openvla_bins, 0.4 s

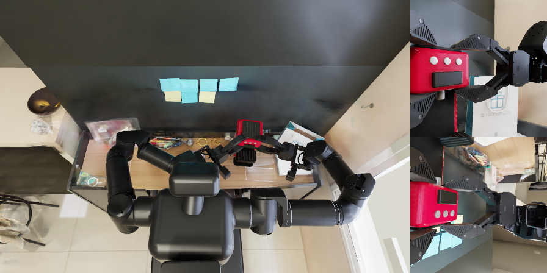R 236 23 1136, -93 -32 18, -2 -46 -89, 71. L 189 16 1140, 83 -47 28, -1 49 87, 70. Camera 1296, 1 -48 -88

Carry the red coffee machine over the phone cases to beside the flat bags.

145 127 134 128 128 129 68 145 127 134 128 128 129 68
